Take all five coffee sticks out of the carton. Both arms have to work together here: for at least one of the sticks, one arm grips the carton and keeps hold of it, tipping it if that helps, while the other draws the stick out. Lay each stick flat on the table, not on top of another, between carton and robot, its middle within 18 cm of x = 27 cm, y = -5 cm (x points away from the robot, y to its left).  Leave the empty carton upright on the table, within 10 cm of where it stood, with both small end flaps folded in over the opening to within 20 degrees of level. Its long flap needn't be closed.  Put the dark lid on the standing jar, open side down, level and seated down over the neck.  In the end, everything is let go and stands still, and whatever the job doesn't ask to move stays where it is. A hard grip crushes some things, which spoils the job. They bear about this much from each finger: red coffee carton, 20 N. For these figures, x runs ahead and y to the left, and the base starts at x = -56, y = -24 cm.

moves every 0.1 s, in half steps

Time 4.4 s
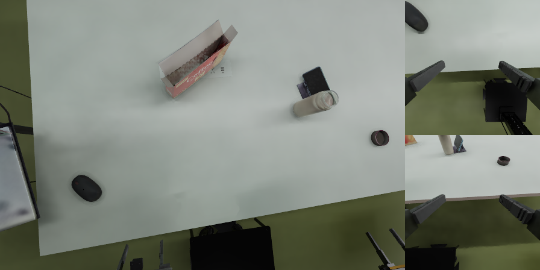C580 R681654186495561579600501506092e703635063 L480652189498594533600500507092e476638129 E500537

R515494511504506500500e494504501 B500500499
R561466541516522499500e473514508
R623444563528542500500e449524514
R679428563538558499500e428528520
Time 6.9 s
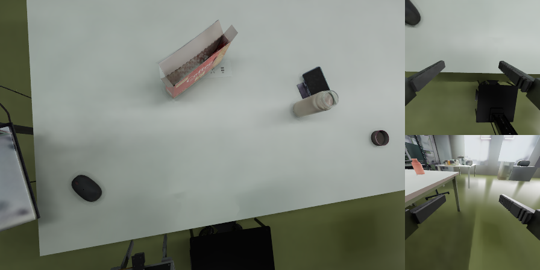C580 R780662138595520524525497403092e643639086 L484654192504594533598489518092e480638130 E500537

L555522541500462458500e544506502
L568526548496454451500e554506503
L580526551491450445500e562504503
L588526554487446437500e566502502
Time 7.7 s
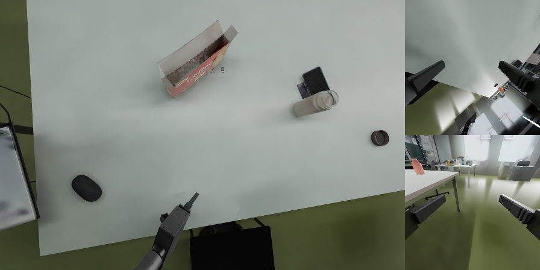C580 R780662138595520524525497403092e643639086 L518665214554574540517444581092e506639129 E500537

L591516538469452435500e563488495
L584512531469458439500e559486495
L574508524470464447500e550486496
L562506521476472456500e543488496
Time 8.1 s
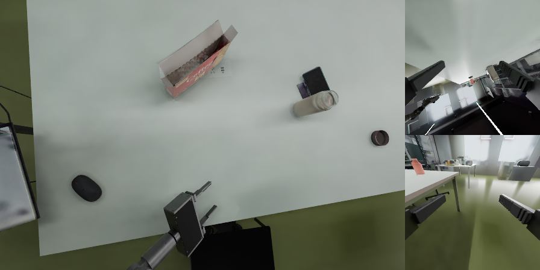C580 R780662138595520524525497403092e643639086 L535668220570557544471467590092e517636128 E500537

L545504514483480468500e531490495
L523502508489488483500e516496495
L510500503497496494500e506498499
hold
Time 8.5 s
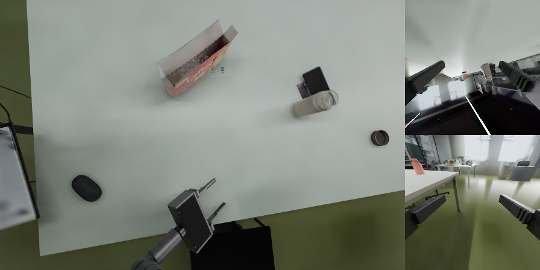C580 R780662138595520524525497403092e643639086 L540668222572552546461477589092e521635128 E500537

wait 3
B505501501
B509502502
B514503502
B517505502
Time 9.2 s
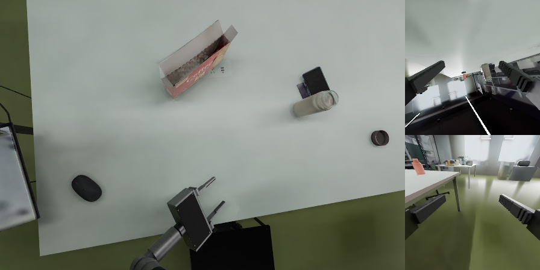C580 R779662140595520524525497403092e642639088 L539668224572552546460477589092e521635130 E500537

B518505503
B518505503
B518505503
B518505503
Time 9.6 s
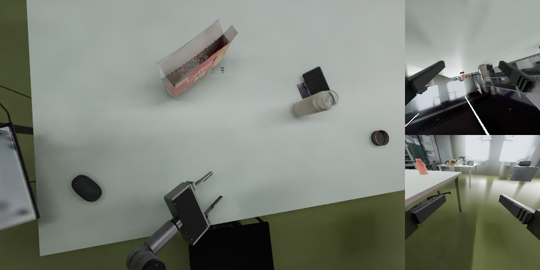C580 R777662146595520525526497403092e641639093 L536668228572552546460477589092e519635134 E500537

B518505503
B518505503
B518505503
B518506503
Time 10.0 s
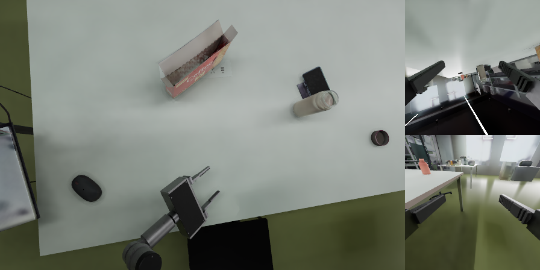C580 R775662152595520525526497404092e639639098 L534668233572552547459477588092e517635139 E500537

B518506504
B518506504
B518505503
B518505503
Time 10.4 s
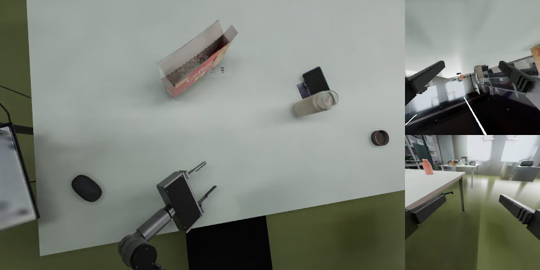C580 R773662158594520526527497404092e637639104 L531668237572552547459477588092e515635143 E500537

B518505503
B518505503
B518505503
B518505503
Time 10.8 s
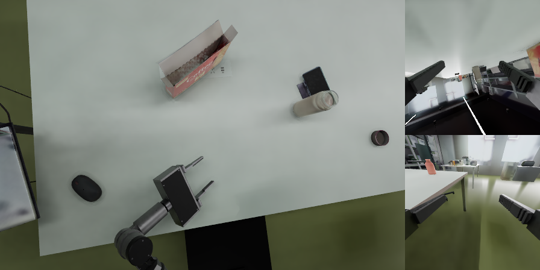C580 R771662164594520526527497404092e635639109 L529668241571552548458477588092e513635147 E500537

B518505503
B518505503
B518505503
B518505504
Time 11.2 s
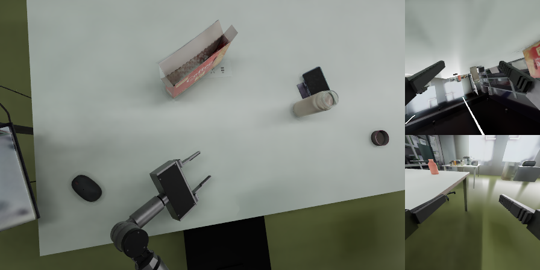C580 R769662170594520527528497404092e633639114 L526668246571552548458477588092e511635152 E500537

B518505504
B518506503
B518506503
B518506503
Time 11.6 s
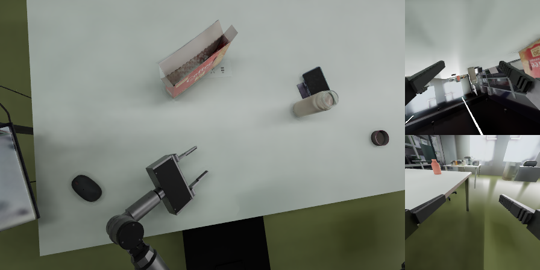C580 R766662176594520528529497404092e631639119 L523668250571552548457477587092e508635156 E500537

B518505503
B518505503
B518505503
B518505503
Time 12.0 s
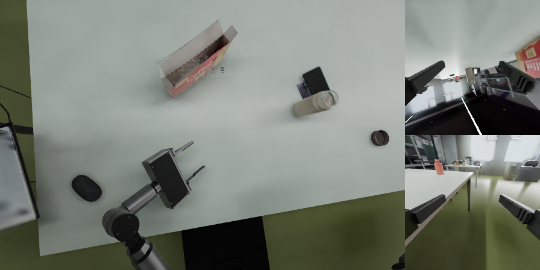C580 R764662182594520528529497404092e630639124 L520668255570552549457477587092e506635160 E500537

B518505503
B518505503
B518505503
B518505503
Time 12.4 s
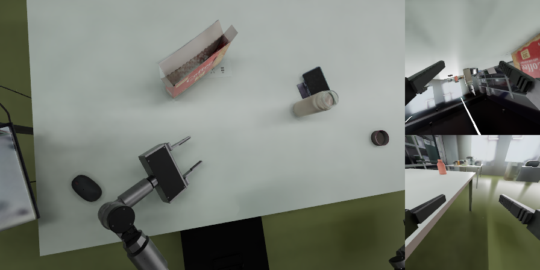C580 R762662188594520529530497405092e628639129 L518668259570552549456477587092e504635165 E500537

B518505504
B518505504
B518505503
B518505503
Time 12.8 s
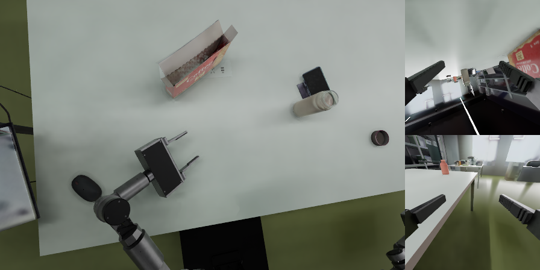C580 R759662194593520529531497405092e626639134 L515668263570552550455477586092e502635169 E500537

B518505503
B518505503
B518506503
B518506503
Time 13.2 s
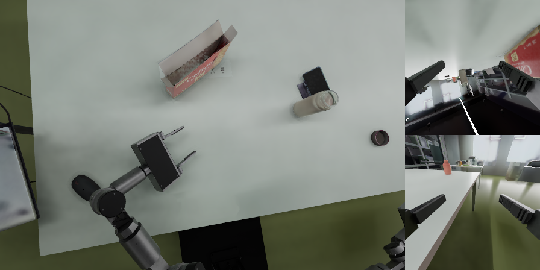C580 R757662200593520530531497405092e624639139 L512668268569552550455477586092e500635173 E500537

B518506503
B518505504
B518505503
B518505503
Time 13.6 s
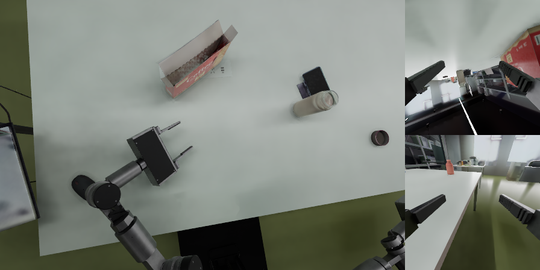C580 R755662206593520531532497405092e622639144 L509668272569552551454477586092e497635177 E500537

B518505503
B518505503
B518505503
B518505503
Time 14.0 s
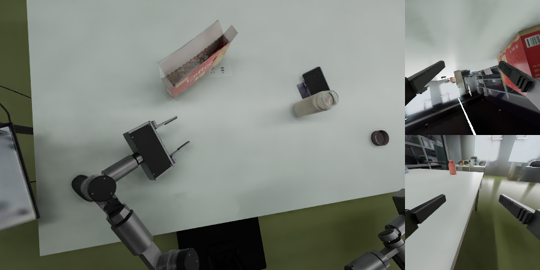C580 R752662211593520531532497405092e620639149 L506668276569552551454477586092e495635182 E500537

B518505504
B518505504
B518505503
B518505503
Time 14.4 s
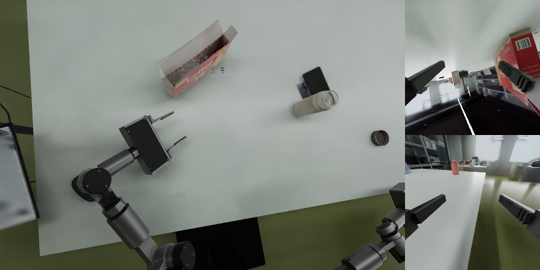C580 R750662217593520532533497406092e617639154 L503668281568552552453477585092e493635186 E500537

B518505503
B518505503
B518505503
B518505503
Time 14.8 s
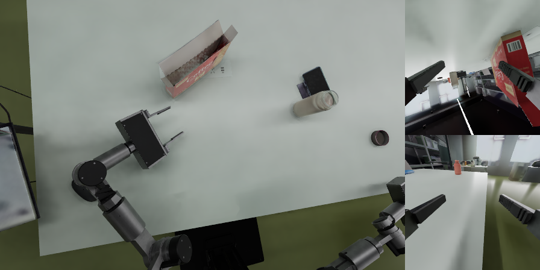C580 R747662223592520532533497406092e615639159 L501668285568552552453477585092e490635190 E500537

B518505503
B518506503
B518506504
B518506504
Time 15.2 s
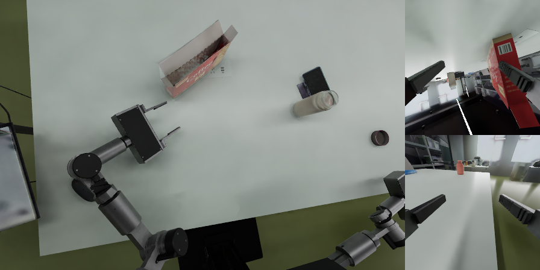C580 R744662229592520533534497406092e613639164 L497668289568552552452477585092e488635194 E500537

B518505503
B518505503
B518505503
B518505503
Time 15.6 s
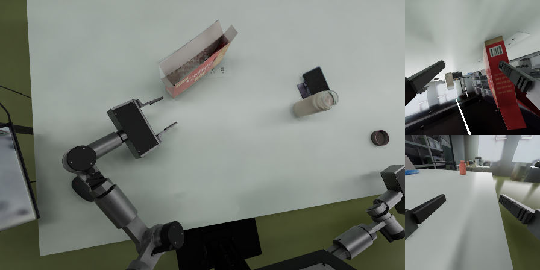C580 R742662235592520533535497406092e611639169 L494668293567552553452477584092e486635198 E500537

B518505503
B518505503
B518505503
B518505503
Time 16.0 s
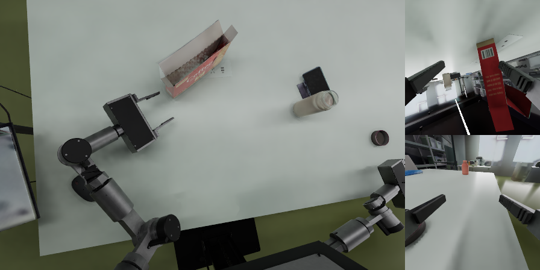C580 R739662240592520534535497406092e609639174 L491668298567552553451477584092e483635202 E500537

B518505503
B518505503
B518505504
B518505503
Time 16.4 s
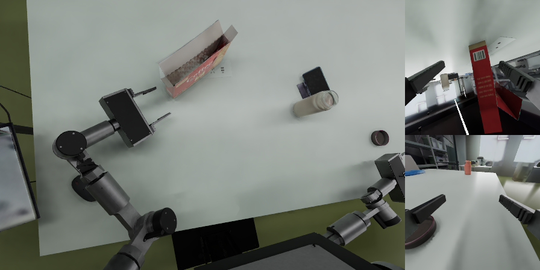C580 R737662246592520535536497407092e606639179 L488668302567552554451477584092e481635207 E500537

B518505503
B518505503
B518505504
B518505504
